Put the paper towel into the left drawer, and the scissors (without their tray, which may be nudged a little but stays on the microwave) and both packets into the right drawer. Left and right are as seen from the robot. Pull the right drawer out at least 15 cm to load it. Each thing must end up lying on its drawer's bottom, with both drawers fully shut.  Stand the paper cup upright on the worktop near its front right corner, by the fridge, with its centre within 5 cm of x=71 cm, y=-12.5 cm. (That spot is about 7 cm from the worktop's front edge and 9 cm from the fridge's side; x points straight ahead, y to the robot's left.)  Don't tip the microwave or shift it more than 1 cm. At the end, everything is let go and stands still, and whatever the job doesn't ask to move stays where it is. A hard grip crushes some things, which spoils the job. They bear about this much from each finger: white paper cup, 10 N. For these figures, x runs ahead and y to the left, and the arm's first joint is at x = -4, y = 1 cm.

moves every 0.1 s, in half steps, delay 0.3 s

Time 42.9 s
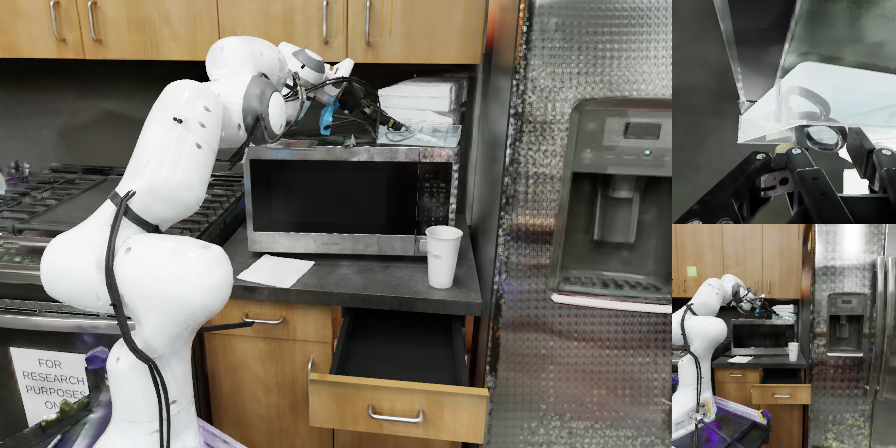C520 R542560599586551504495500600036e453532480

hold
hold
R499500504501500498465
R499500504501500498465
R499502502500502500468
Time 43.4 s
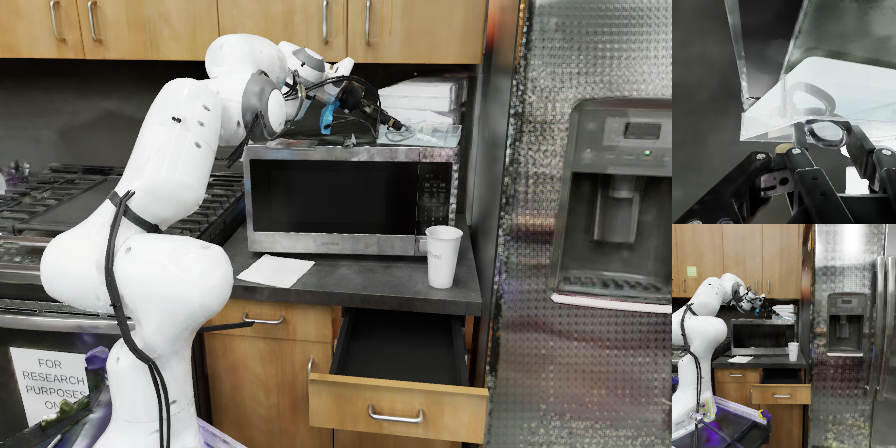C520 R542559598586551504496500600036e453531480

R499502502500502500478
R499504502500502500483
R500506500499502502484
R500506500499502502484
R500506500
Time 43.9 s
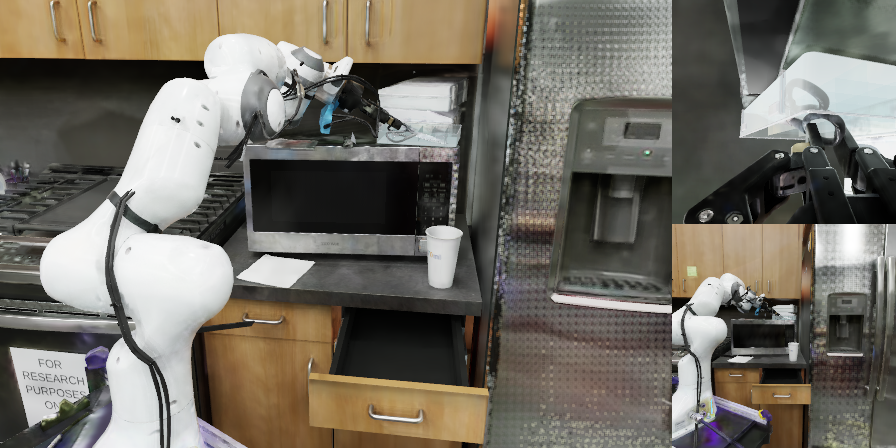C520 R542558599587550504495500600017e453531480

R500508500
R500508500
R499508502
R499508502
R499508502
R499508502
R499508502
R497508501
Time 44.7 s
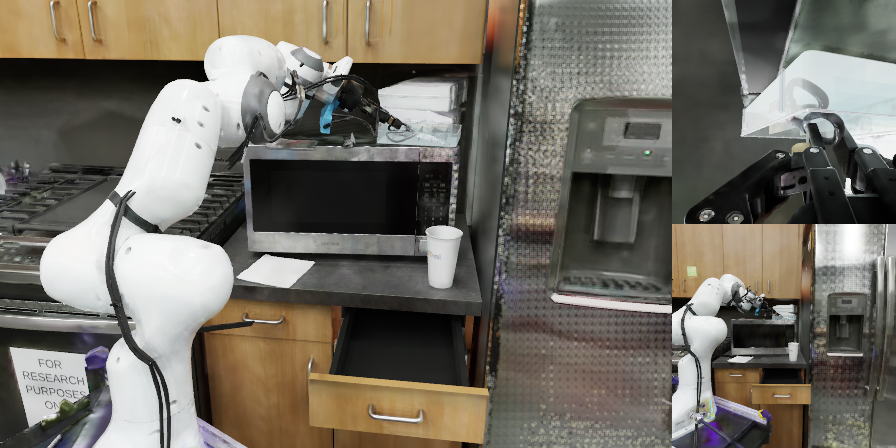C520 R542558599587549503497500600016e453532480

R497508501
R497508501
R497508501
R497496497
R496486492
R497474484
R495464477
R494448473
R493434468499498502486
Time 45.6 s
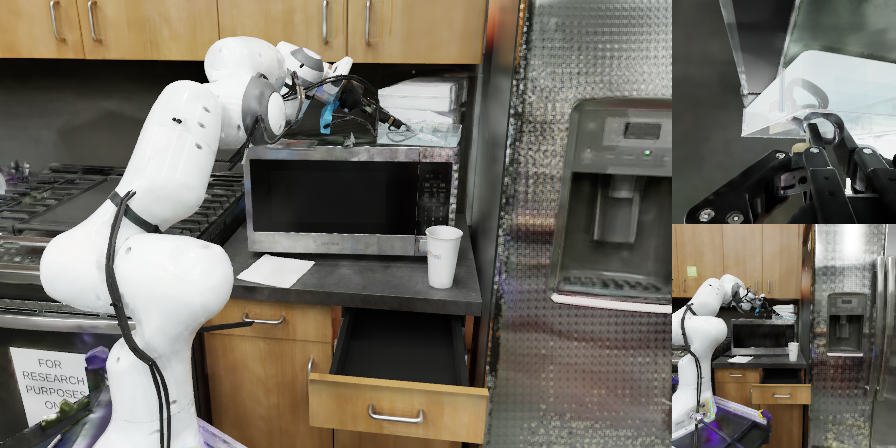C520 R542558599587549503497500600016e453533481

R491416462499496504488
R491398455497496501489
R487384433497494503490
R485380416497494503490
R485408395495494503493
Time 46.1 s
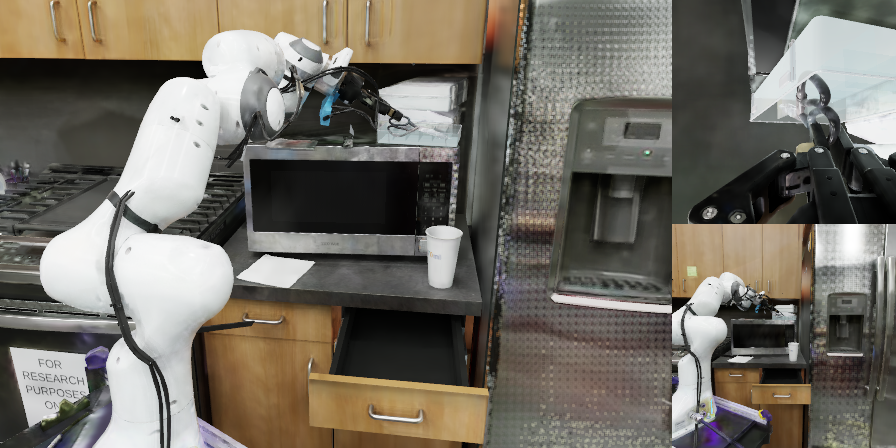C520 R542552597587549502498499600011e452529479

R488440379495496503494
R489468369495496503494
R489484394496494501494
R491492395498494499494
R490496390499494497494
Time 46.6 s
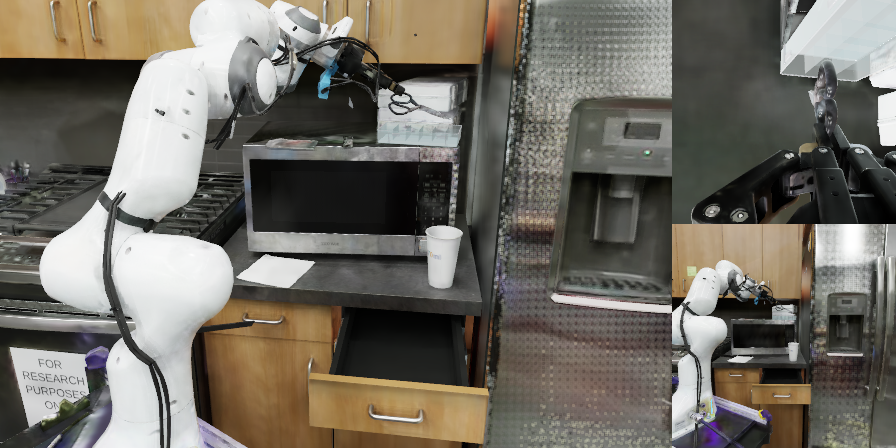C520 R541536585586550502499499600007e451517469

R491500382501494496494
R491496401501494496494
R490506398501494496494
R488516398501494498494
R487528393499494497494
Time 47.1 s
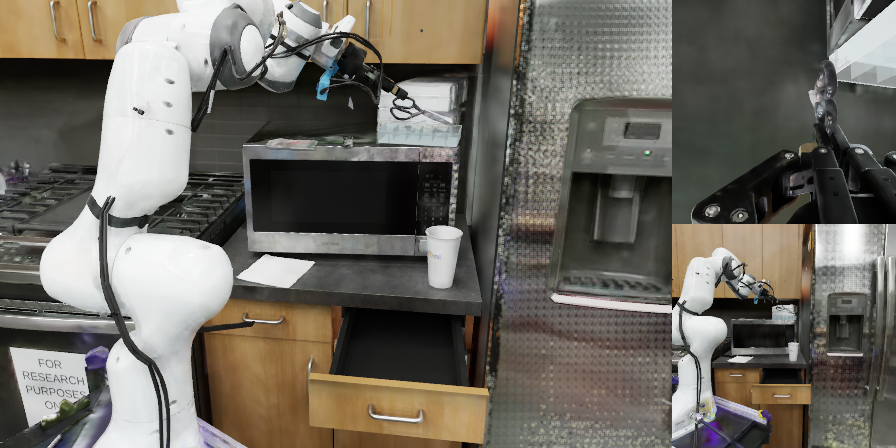C520 R541537570585552499500502600007e448505456

R488520410501494498494
R487528414500494500494
R486536416498496499494
R486548412497496501494
R489536429
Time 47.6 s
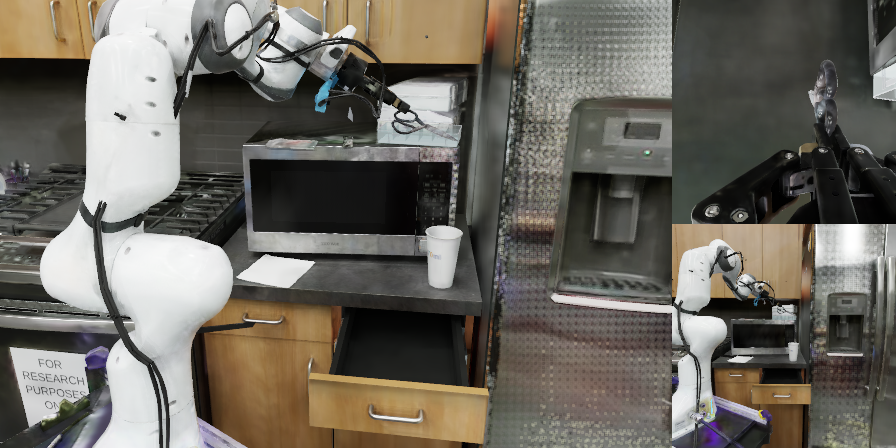C520 R541543556585553497501504600007e446499445

R489540429498496499494
R490542426498496499494
R487550421497498501494
R489536434
R490538432500496500494
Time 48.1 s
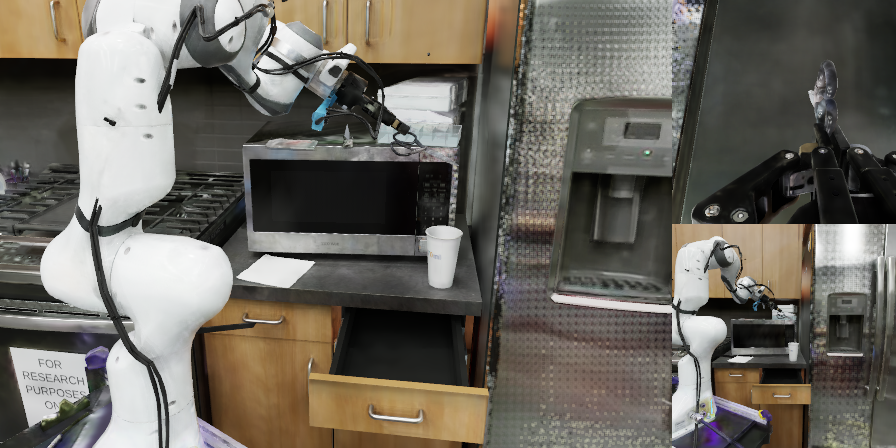C520 R539553545583556492504508600007e445496438

R489540429500496500494
R489550421497496501494
R489536434
R489540434500496500494
R488542431500496500494
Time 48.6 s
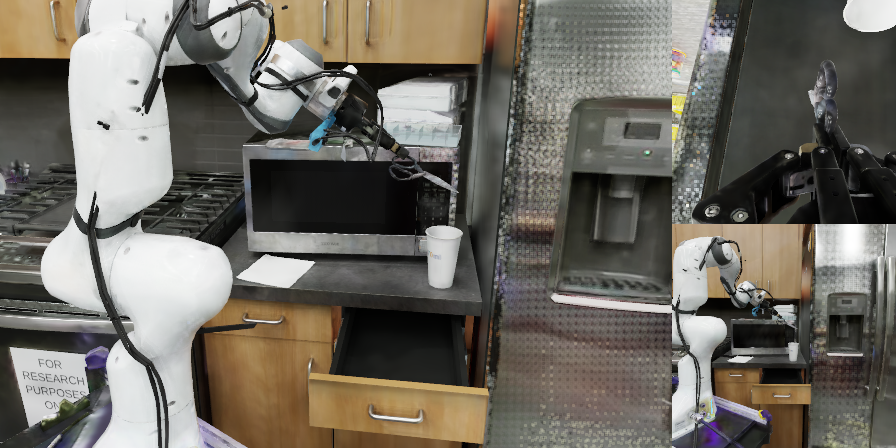C520 R538564535581558487507513599007e444495435

R488550425499496502494
R490538438
R489540436499496502494
R488542431499496502494
R488550425499496502494
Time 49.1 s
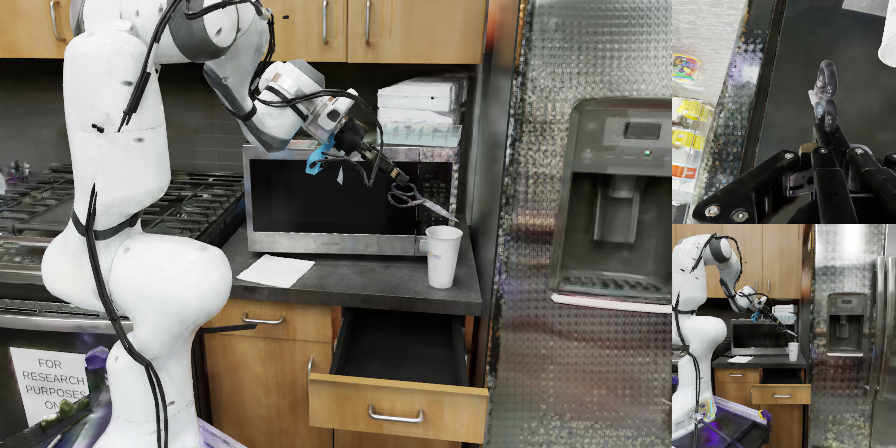C520 R537576525579559482509517598007e444494432

R490538438
R489540436501496503494
R487542435499496502494
R487550429499498502494
R489538442
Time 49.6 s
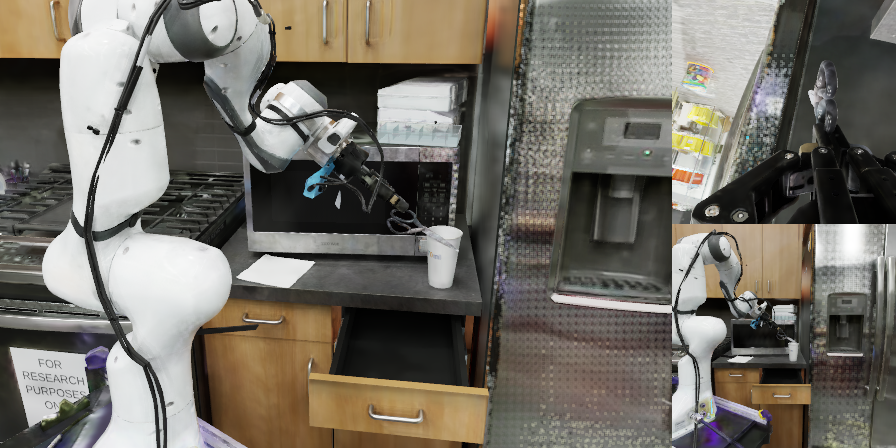C520 R536587515576560477511522597007e444494430

R489542440501496503494
R490546438501496503494
R488556431501496504494
R490542445
R490548446501496503494
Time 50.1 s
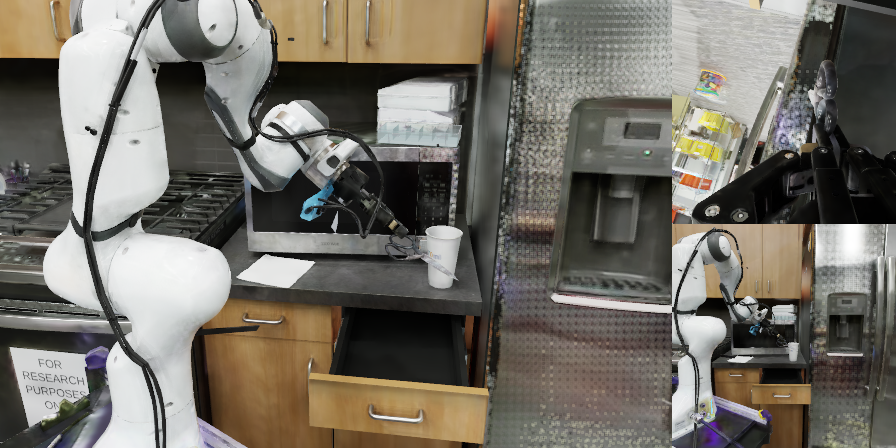C520 R535597505574561473514526596007e444494429

R491554449501496503494
R490568446499496504494
R492556458
R493564462
R496570467501496503494
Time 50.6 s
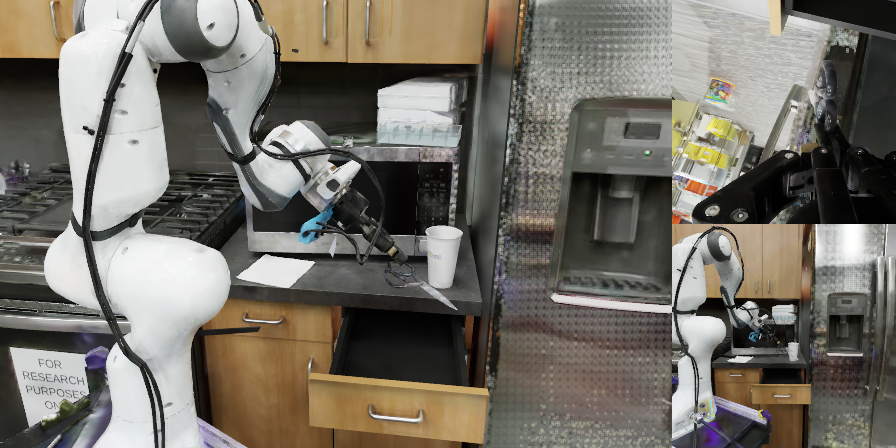C520 R534606496572562469515529595007e445494429

R494582465
R496568472
R496572480
R496578486504496501494
R495588488503496503494
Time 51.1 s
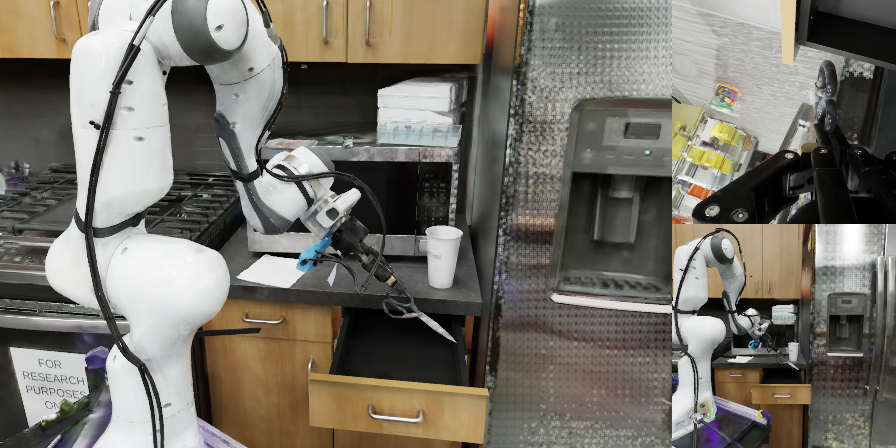C520 R533620488570563466516532593007e448495434

R497572491503496503494
R499576496504494501494
R503578503506494502494
R505588506506494502494
R505572506506494502494
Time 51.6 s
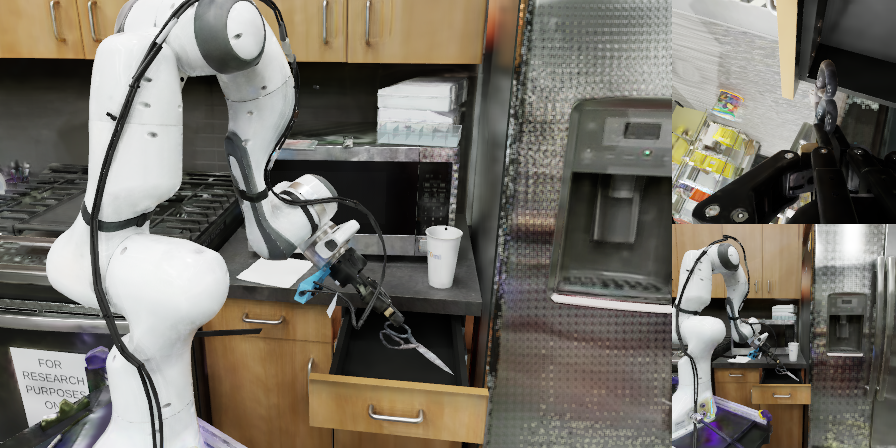C520 R532635484570563465517533593007e452500443

R498576508506494502494
R493578510506494502494
R488572511506494502494
R479564512506494502494
R474554515504494501494
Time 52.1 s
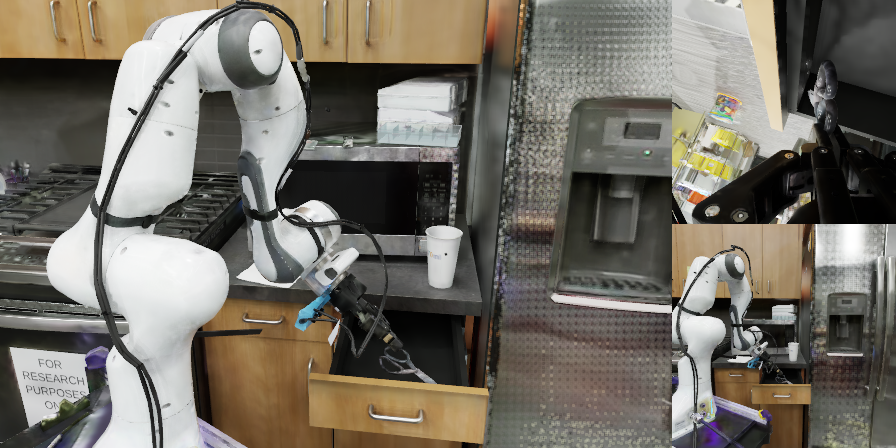C520 R532648484570562465517533593007e456505453

R469544518506494502494
R476528518506494502494
R477522514506494502494
R479518512504494501494
R479518512504494501494
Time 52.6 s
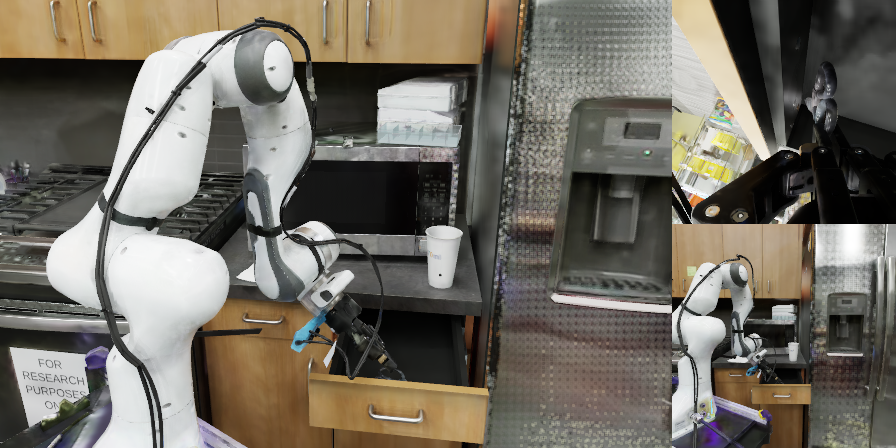C520 R529660484570563465517533593007e459513462

R477516512504492501494
R477516512504494501494
R477516512504494501494
R479516512504494501494
R482510511504494501494
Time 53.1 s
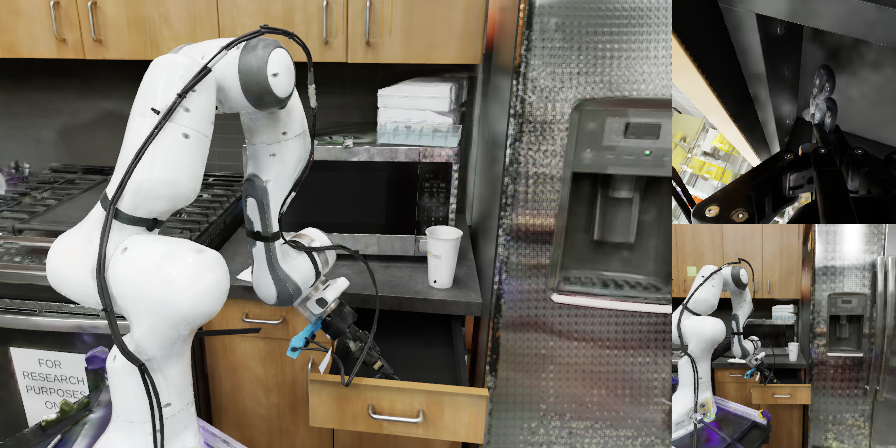C520 R527664484570563465517533593007e459515464

R484504510504494501494
R487500508504494501494
R489498509504494501494
R489496509504494501494
R489496509504494501494
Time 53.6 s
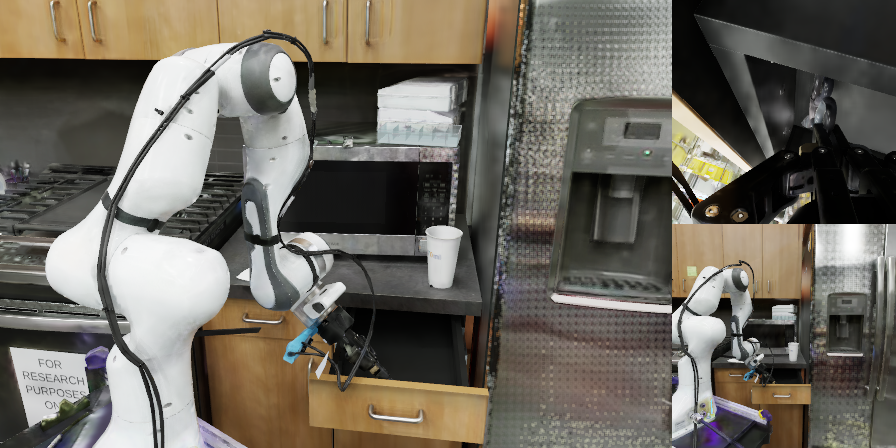C520 R526667485570563465517533593007e459517466

R489496507504494501494
R491496503504496501494
R492496500
R493496496
R493496496
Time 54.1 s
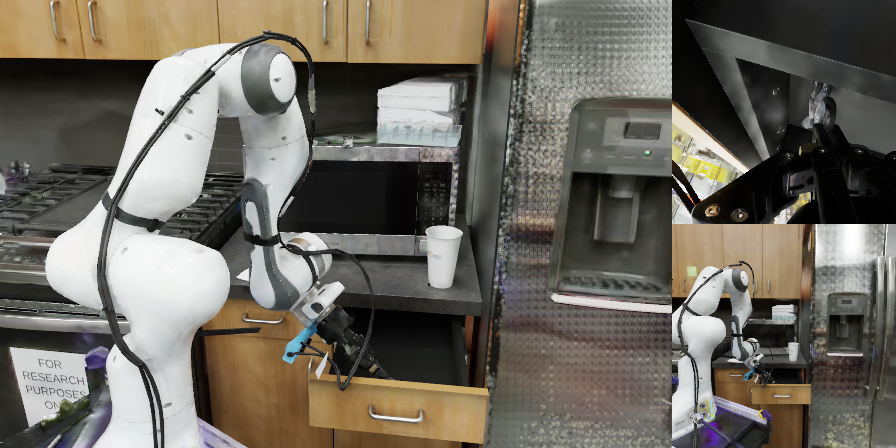C520 R525667486571562467516532593007e459517466

R493496496
R493496496
R495496496
R499496496
R503496497
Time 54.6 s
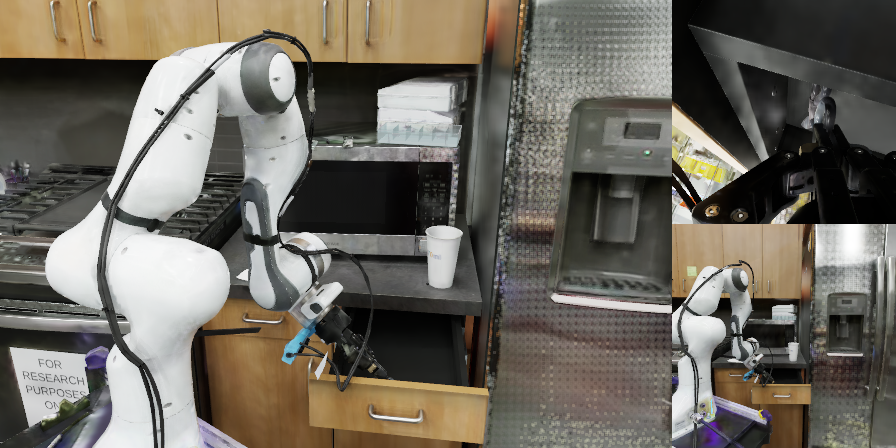C520 R525667486571563468515531594007e459517466

R504496499
R504496499
R506496500
R506496500
R504498499
R504498499
R505498497
R504498499
R504500499
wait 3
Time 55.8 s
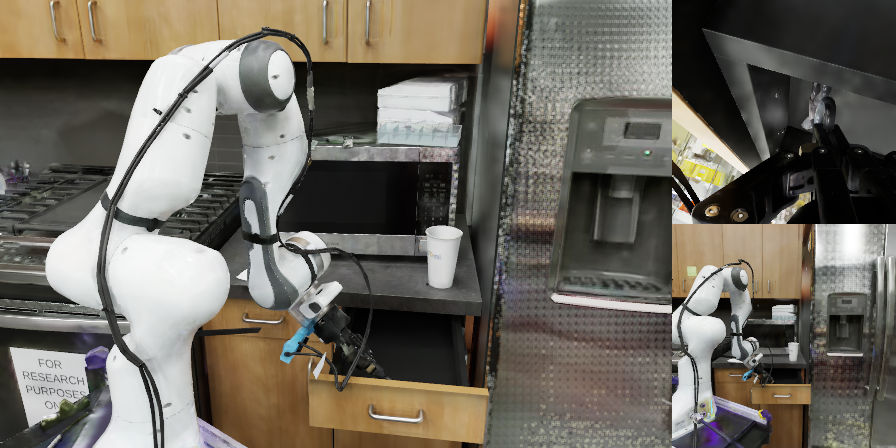C520 R524666486570564468515531594007e459516465

R502500501500500500524
R502500501500500500524
R502500501500500500523
R502500501500500500513
hold
hold
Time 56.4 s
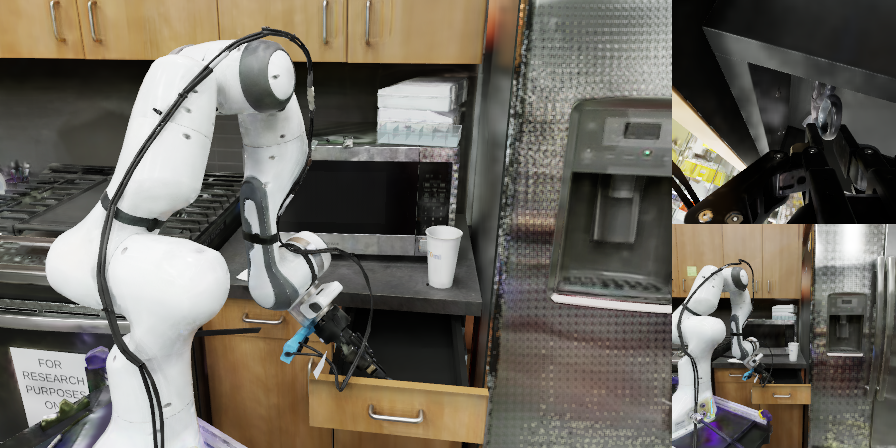C520 R524666486570564468515531594022e459516465

hold
hold
hold
hold
hold
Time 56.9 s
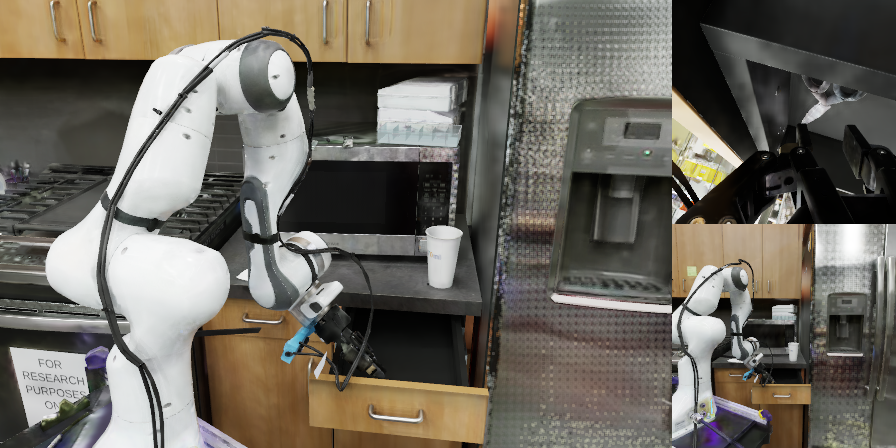C520 R524666486570564468515531594031e459516465

hold
R500452500494498505500
R498404499493498510500
R496360505489498515522
R489330507488496517522
R476324522487490521519
R466330533486484523510
R457348556486476525500
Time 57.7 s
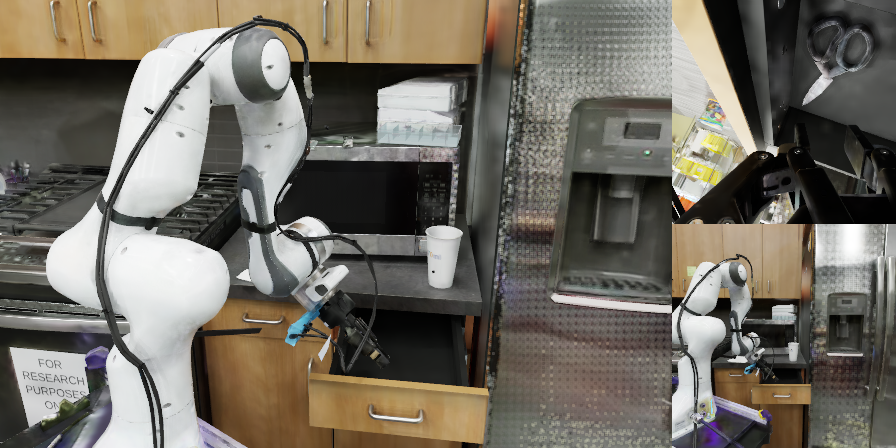C520 R526659488569565467513534593033e458511461

R454364572485470527500
R456378587483466526500
R459384596483464526500
R463388606483462526500
R461390609485460527500
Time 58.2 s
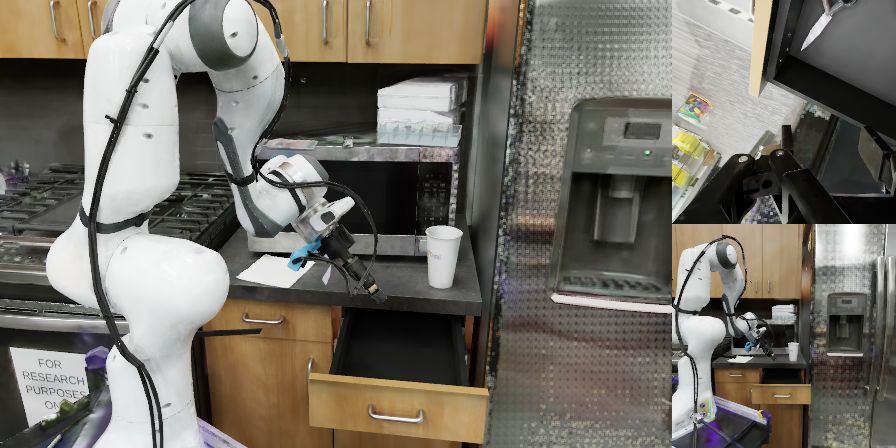C520 R523627499563571470494543590053e449497440

R461390609487458529500
R458388608487456529500
R457390604490454531500
R456392601493454529500
R456396595495454530500
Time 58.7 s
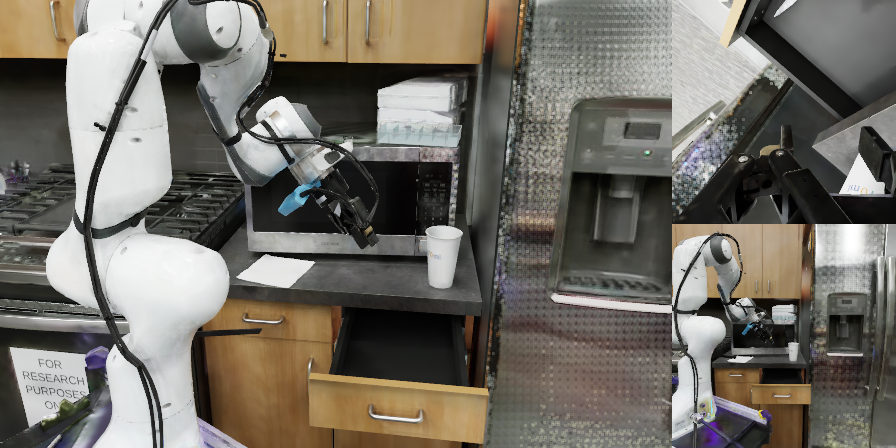C520 R519605518558579480464546581053e444494433

R455398589495454530500
R455402584497452530500
R453406584499452531500
R455410584501452532500
R456412587501452532500
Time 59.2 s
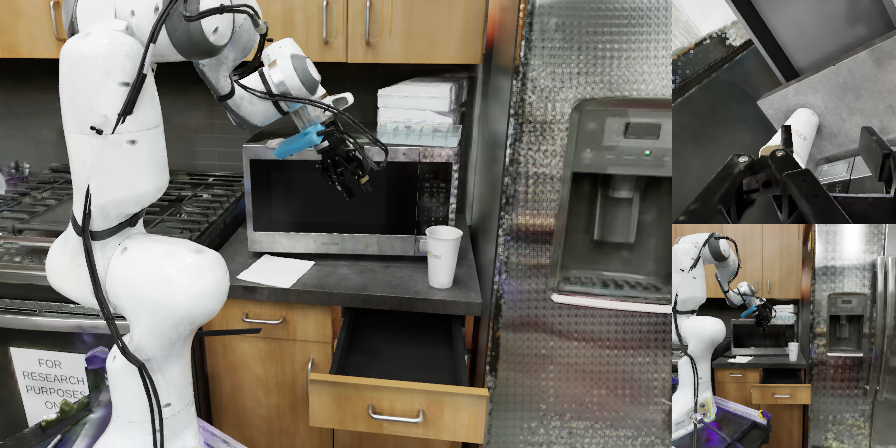C520 R514583536547588495435539565053e443494430

R463418599502452532500
R471428612505452531500
R483450622506456527500
R494470626507462523500
R498484625506466521500
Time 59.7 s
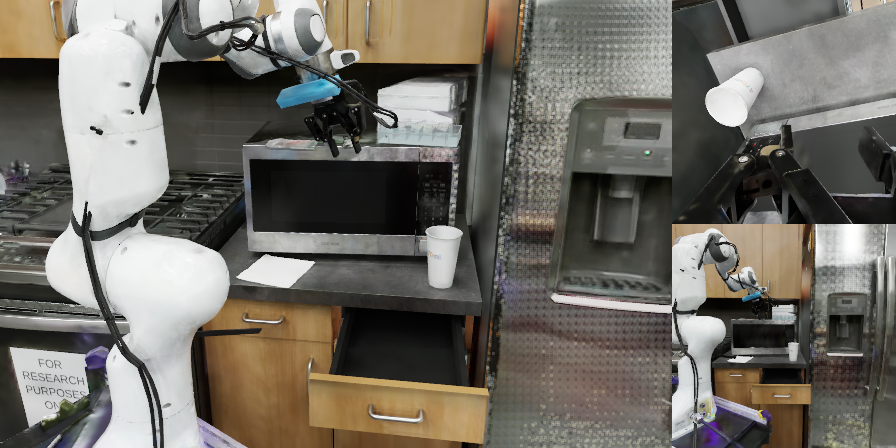C520 R508565548533594508414526544053e443494430

R499498598503476518500
R500504599505480516500
R499504604508480515500
R501504611510478516500
R499506598508482515500
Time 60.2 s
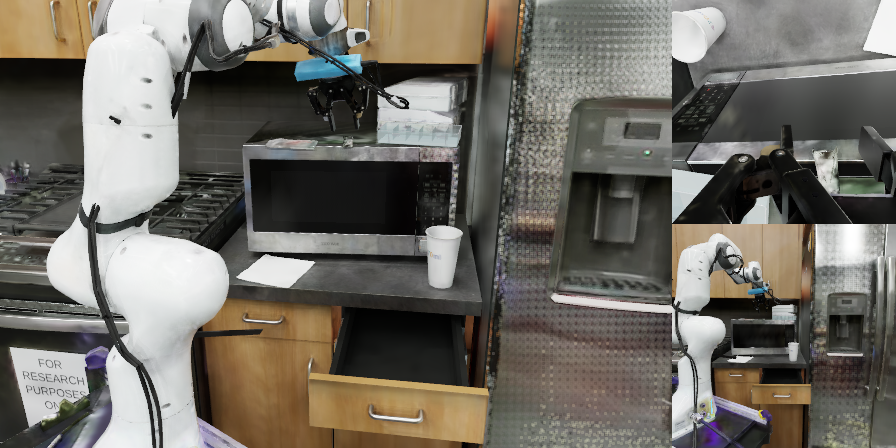C520 R507555566518596521403513521053e448498442

R500510592508484515500
R499512584507486513500
R497512577507486513500
R495512570505488512500
R493512561505490512500
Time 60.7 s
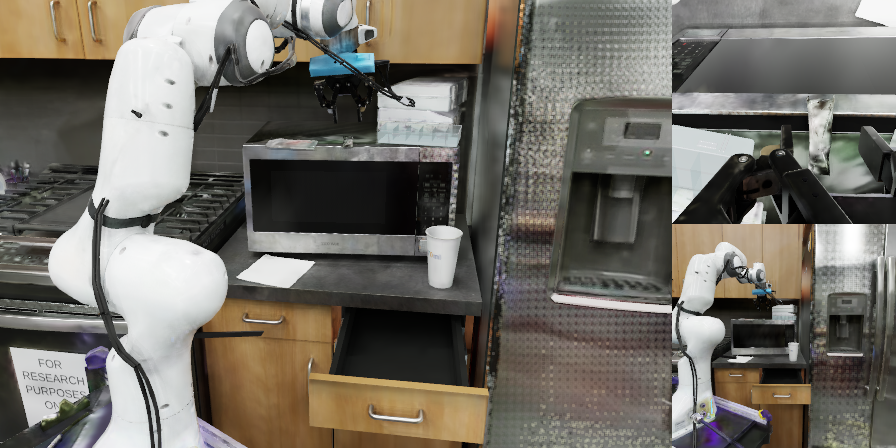C520 R509553580510595528401508511053e453504452

R491512554503492511500
R491514548503492511500
R490516545503492511500
R489516543503494511500
R489516541503494511500
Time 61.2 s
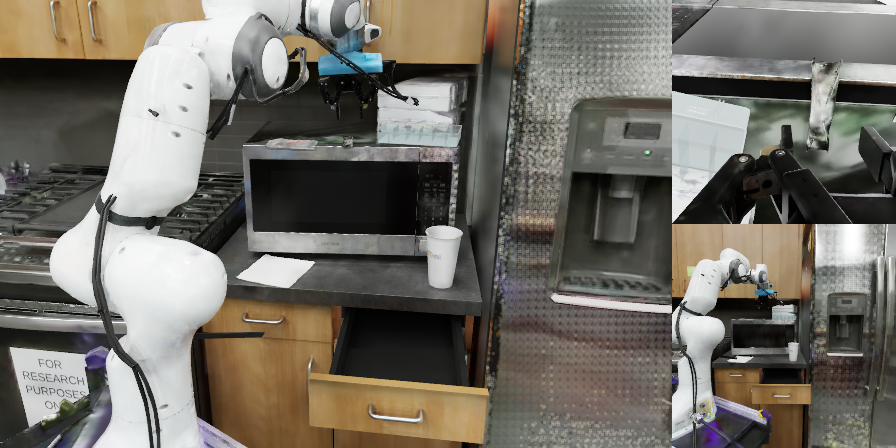C520 R510552588506595532400505505053e457509458

R489518534501496509500
R489518530501496509500
R486518523500498508500
R486518519500498508500
R484518516500498508500
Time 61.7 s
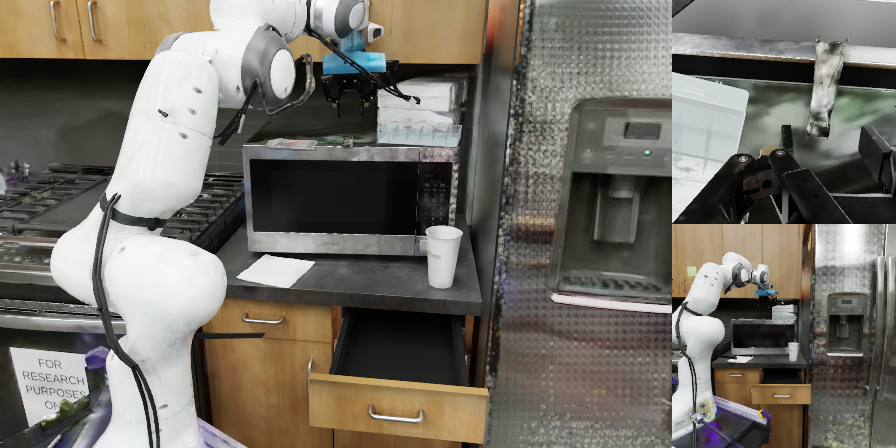C520 R511551592504594534400504502053e459513462

R484520516500498508500
R487518515500498508500
R493514510
R498506506
hold
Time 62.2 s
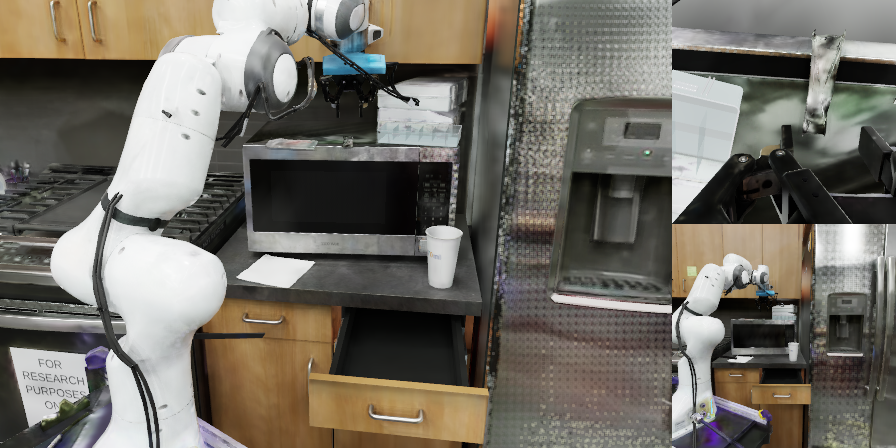C520 R509552593502594534400502501053e460514463

R500496500
R499496497
R497498497
hold
hold
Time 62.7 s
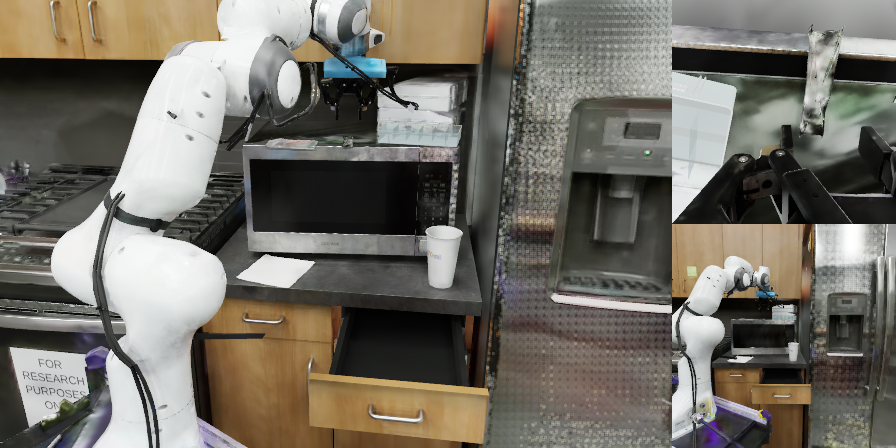C520 R509554595500594534400500501053e461516465

hold
hold
hold
hold
hold
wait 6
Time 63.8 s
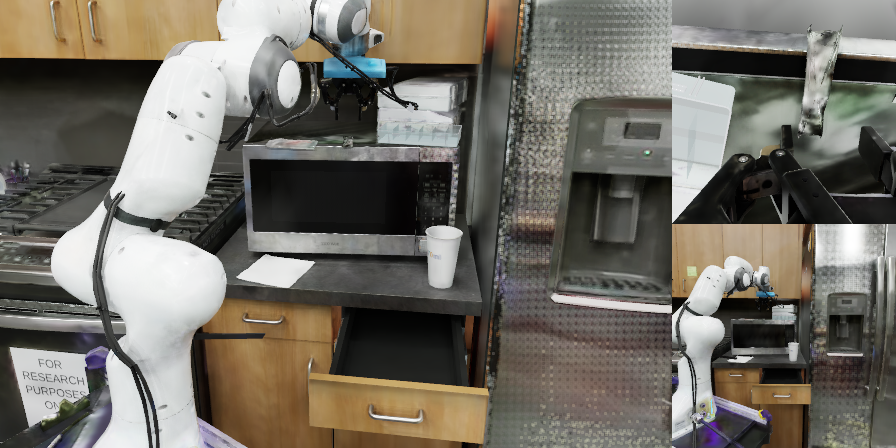C520 R509554595500594534400499501053e461516465

hold
hold
hold
hold
R503500503
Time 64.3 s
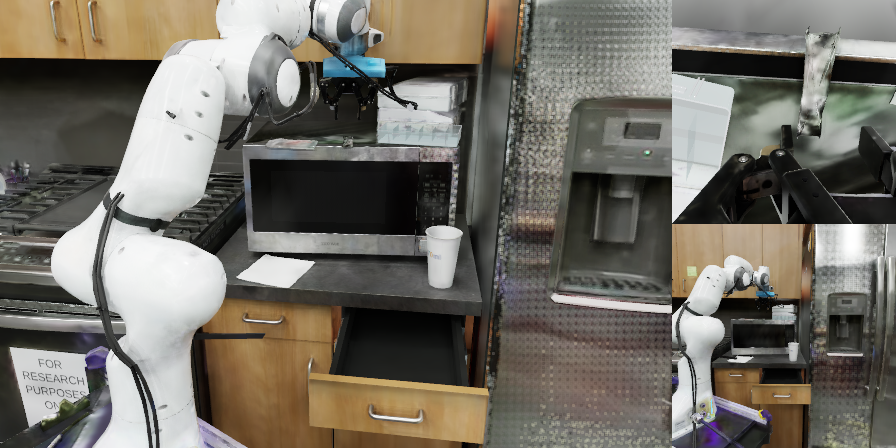C520 R508554594500594534400499501053e461515464

R503500503
R503500503
R504522514
R504540520501504498500
R504546522
R502550521
R502546520
R503542518
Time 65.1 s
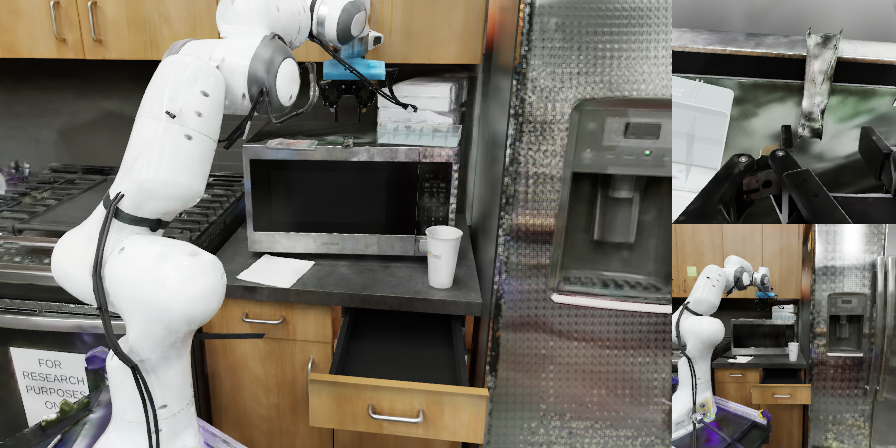C520 R509556595500594534400500501053e460515464

R503534516
R502530513
R503526511
R501526509
R501526509
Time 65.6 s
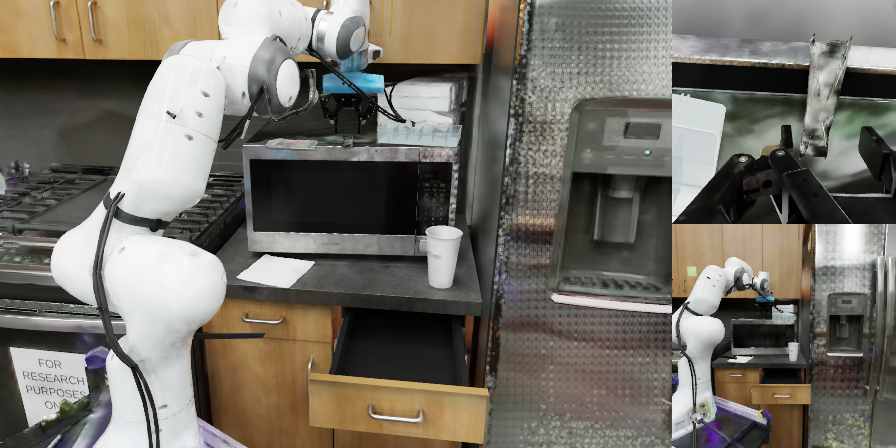C520 R509562596500594534400499501053e460516465

R500524506
R500516506
R498510506
R499504504
R499502504
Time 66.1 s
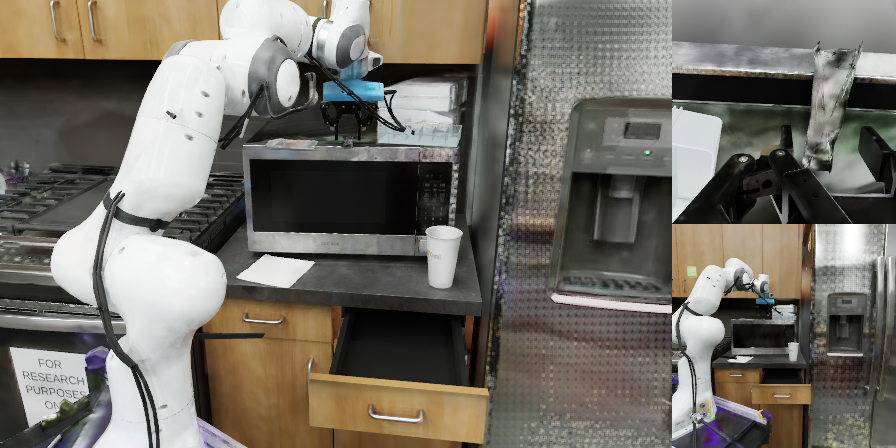C520 R509567597500594534400500502053e460516465

R499500504
R499500504
hold
hold
hold
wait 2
